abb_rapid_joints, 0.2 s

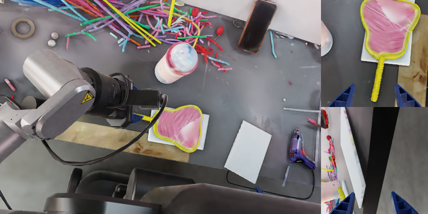R joints 34 -16 -10 -47 34 -73 25, 65 -308 16, 88 27 -39, -37 -12 -92, 40. L joints 7 54 -11 -128 -107 -67 -38, 236 147 162, 11 -60 -79, -98 -18 0, 44. Camera 107 236 844, 20 -20 -96, 18 -95 24
T_ROB_R: MoveAbsJ [34.4,-15.8,-10.4,-47.4,33.9,-73.4,24.8], vmax, fine, tool0;
T_ROB_R: g_MoveTo 40.0;
T_ROB_L: MoveAbsJ [6.6,53.5,-11.0,-128.5,-107.2,-66.9,-37.6], vmax, fine, tool0;
T_ROB_L: g_MoveTo 44.1;

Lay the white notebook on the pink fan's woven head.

T_ROB_R: MoveAbsJ [34.5,-16.2,-9.9,-51.7,34.5,-70.1,27.1], vmax, fine, tool0;
T_ROB_R: g_MoveTo 39.8;
T_ROB_L: g_MoveTo 44.3;
